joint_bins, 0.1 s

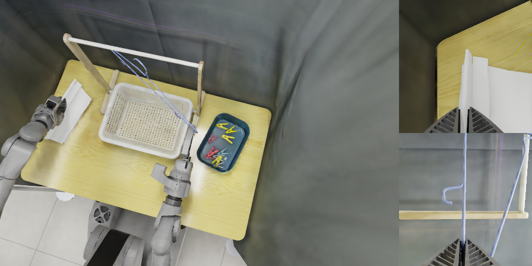R joints -84 -16 -13 -113 -81 -15 -21, 516 -201 293, 99 4 13, -13 0 99, 3. L joints 62 22 1 -113 3 63 1, 523 414 66, 63 28 -73, -8 -90 -42, 9. Camera 299 -293 1247, 21 6 -97, 29 -96 0

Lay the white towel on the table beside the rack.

128 128 128 128 128 128 128 0 128 128 128 130 128 127 128 4
